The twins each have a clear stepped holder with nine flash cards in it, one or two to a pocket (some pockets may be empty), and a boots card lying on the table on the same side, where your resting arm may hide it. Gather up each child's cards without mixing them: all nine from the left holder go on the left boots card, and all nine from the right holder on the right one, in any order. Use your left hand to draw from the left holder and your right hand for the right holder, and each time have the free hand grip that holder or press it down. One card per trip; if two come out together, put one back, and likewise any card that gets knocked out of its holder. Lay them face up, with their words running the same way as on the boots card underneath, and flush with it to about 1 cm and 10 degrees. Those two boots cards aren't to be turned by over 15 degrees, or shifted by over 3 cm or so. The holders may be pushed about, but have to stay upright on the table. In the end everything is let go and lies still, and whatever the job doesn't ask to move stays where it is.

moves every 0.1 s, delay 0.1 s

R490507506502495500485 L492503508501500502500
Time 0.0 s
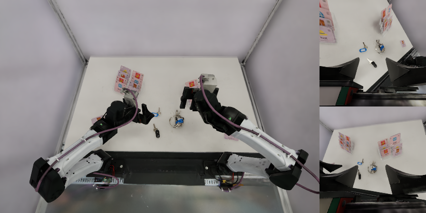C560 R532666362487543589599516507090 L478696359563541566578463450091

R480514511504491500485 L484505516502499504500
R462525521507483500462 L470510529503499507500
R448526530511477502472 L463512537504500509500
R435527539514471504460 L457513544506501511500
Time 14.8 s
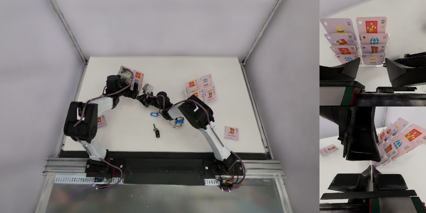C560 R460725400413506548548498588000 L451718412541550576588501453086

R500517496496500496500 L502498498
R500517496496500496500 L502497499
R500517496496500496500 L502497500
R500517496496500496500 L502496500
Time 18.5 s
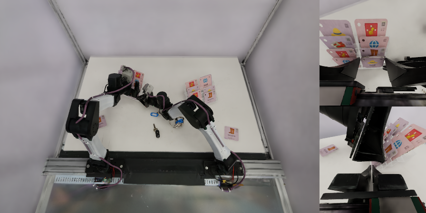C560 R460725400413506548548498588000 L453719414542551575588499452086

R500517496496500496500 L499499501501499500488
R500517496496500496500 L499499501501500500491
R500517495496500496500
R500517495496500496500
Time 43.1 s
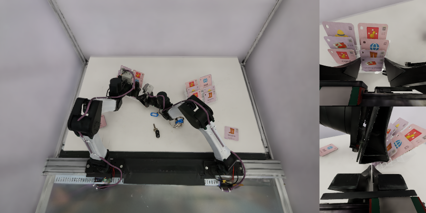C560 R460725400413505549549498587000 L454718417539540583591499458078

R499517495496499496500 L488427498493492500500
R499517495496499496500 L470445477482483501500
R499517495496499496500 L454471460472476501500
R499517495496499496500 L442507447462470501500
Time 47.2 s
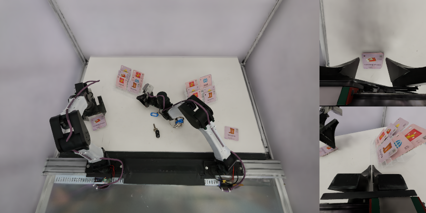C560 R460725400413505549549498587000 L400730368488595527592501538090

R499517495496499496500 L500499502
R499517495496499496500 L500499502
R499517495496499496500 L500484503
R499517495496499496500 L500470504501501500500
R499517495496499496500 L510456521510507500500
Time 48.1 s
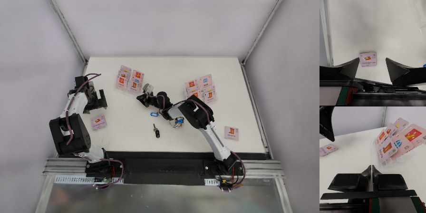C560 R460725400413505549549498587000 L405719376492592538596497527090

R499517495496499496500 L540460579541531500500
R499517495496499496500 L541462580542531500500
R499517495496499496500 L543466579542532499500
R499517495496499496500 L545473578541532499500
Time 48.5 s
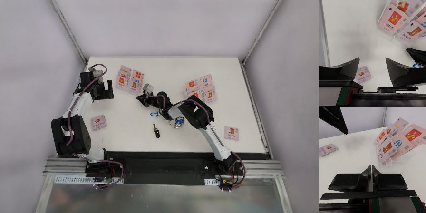C560 R460725400413505549549498587000 L415711396507575566600492498090

R499517495496499496500 L545476578541532499500
R499517495496499496500 L543480573537529500500
R499517495496499496500 L541480568535525500500
R499517495496499496500 L532481555528518501500
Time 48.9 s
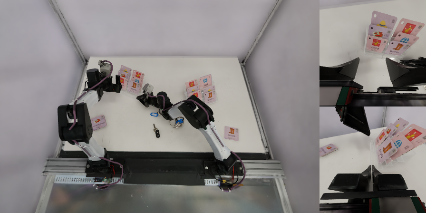C560 R460725400413505549549498587000 L426713416528555579595494471090

R499517495496499496500 L524477547523512501500
R499517495496499496500 L515469533519507501500
R499517495496499496500 L510468524516505501500
R499517495496499496500 L507471515513504500500
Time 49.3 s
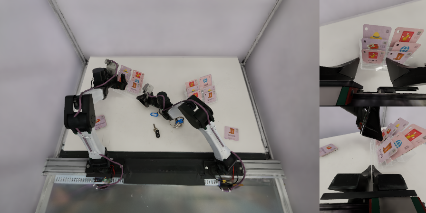C560 R460725400413505549549498587000 L432715426536546582592498461090

R499517495496499496500 L506475512511503500500
R499517495496499496500 L506477511510503500500
R499517495496499496500 L506478510509503500500
R499517495496499496500 L505481509508503500500
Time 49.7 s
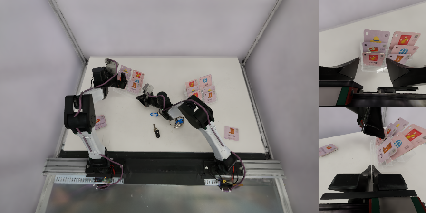C560 R460725400413505549549498587000 L432713428536542583592499460090

R499517495496499496500 L504485507506502500500
R499517495496499496500 L502492503504501500500
R499517495496499496500 L501497500
R499517495496499496500
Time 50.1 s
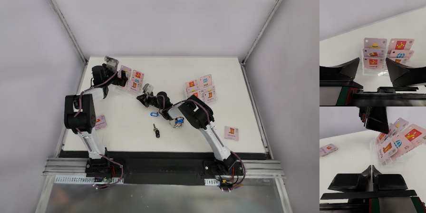C560 R460725400413505549549498587000 L434709430538537585591502458090

R499517495496499496500 L499502498
R499517495496499496500 L499503498
R499517495496499496500 L499502498
R499517495496499496500 L499502498
R499517495496499496500 L499502498
R499517495496499496500 L499503498
R499517495496499496500 L499502498
R499517495496499496500 L499503498
R499517495496499496500 L500505502498501501500
R499517495496499496500 L502508505498503502500
R499517495496499496500 L502511507498503502500
R499517495496499496500 L503513509
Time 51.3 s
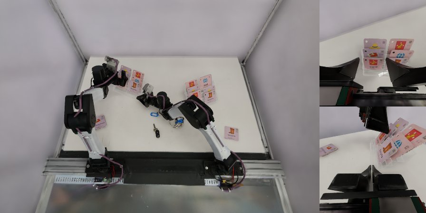C560 R460725400413505549549498587000 L434709431539536585590503457090

R499517495496499496500 L501516506
R499517495496499496500 L500516501
R499517495496499496500 L499512500
R499517495496499496500 L499512499
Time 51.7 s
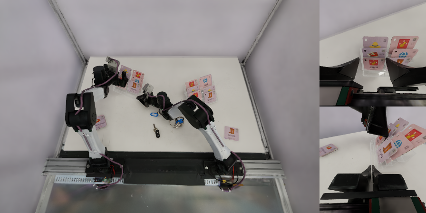C560 R460725400413505549549498587000 L434712431539538584590503456090

R499517495496499496500 L498513498
R499517495496499496500 L498513498
R499517495496499496500 L498512499
R499517495496499496500 L499511499
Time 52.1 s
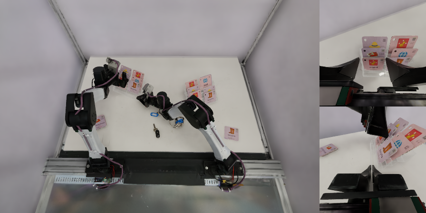C560 R460725400413505549549498587000 L434712431540537584590504456090

R499517495496499496500 L498512499
R499517495496499496500 L499511499
R499517495496499496500 L499508499
R499517495496499496500 L500503500
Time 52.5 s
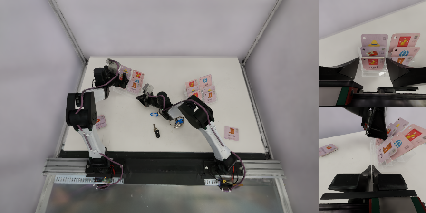C560 R460725400413505549549498587000 L434714431540538583589504455090

R499517495496499496500
R499517495496499496500
R499517495496499496500
R499517495496499496500
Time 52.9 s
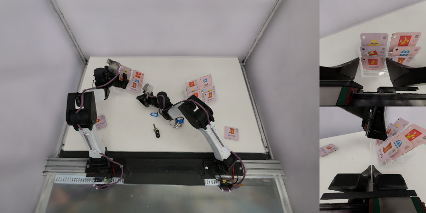C560 R460725400413505549549498587000 L434715431540538583589503455090

R499517495496499496500
R499517495496499496500 L500499500500499500483
R499517495496499496500 L500499500500499500483
R499517495496499496500 L500499500500499500487
R499517495496499496500
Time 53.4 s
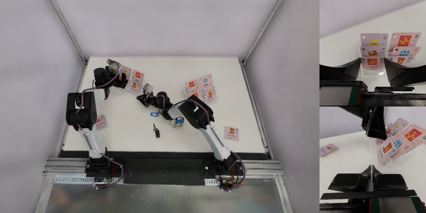C560 R460725400413505549549498587000 L434715431540538583589503455078

R499517495496499496500
R499517495496499496500
R499517495496499496500 L499498500500499500506
R499517495496499496500 L499495501
R499517495496499496500 L500489504
R499517495496499496500 L502482507
R499517495496499496500 L503466509
R499517495496499496500 L504450512
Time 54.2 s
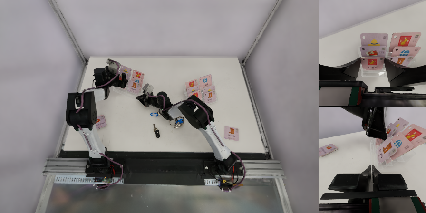C560 R460725400413505549549498587000 L434715431540539583589503455078

R499517495496499496500 L501429505498497500500
R499517495496499496500 L499414495495494500500
R499517495496499496500 L486429470485485500500
R499517495496499496500 L475454448475476499500
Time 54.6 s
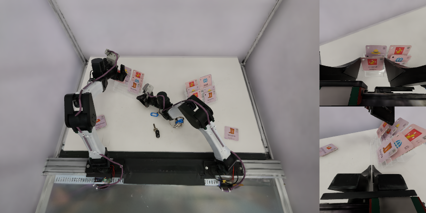C560 R460725400413505549549498587000 L434699434538541583591503458078

R499517495496499496500 L467495431465469499500
R499517495496499496500 L462523426458466498500
R499517495496499496500 L459536425456464499500
R499517495496499496500 L458534423456463499500
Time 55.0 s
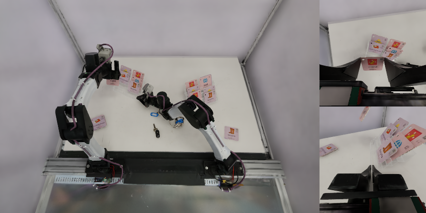C560 R460725400413505549549498587000 L426694418518562576598494482078

R499517495496499496500 L456530419462466500500
R499517495496499496500 L452527417468468501500
R499517495496499496500 L451529415474473502500
R499517495496499496500 L454533412477477501500
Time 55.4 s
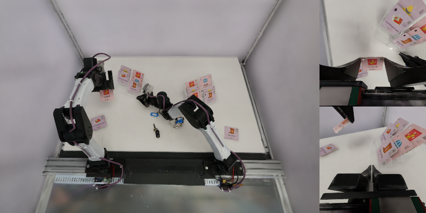C560 R460725400413505549549498587000 L415706397499586552599493514078

R499517495496499496500 L460535419480481501500
R499517495496499496500 L464535429483484501500
R499517495496499496500 L476534452489489501500
R499517495496499496500 L486533470493494501500
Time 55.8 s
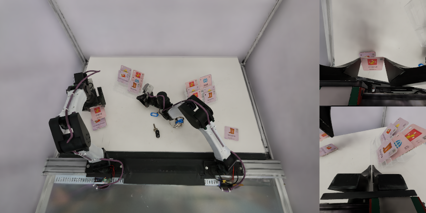C560 R460725400413505549549498587000 L404716376492594534595497532078

R499517495496499496500 L494525488498497502500
R499517495496499496500 L495518499
R499517495496499496500 L494512502501499503500
R499517495496499496500 L495510501
